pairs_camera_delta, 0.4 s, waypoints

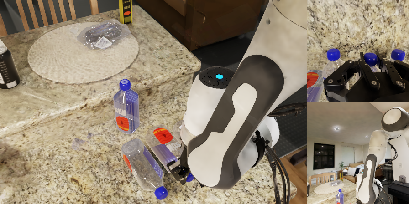R 89 188 821, -7 68 73, -87 32 -38, 32. Camera 741, 0 -74 -67

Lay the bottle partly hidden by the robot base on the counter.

position x=+3 y=+19 z=+14 rotation rx=+0.9 ry=-0.7 rz=-1.5 grip=-32
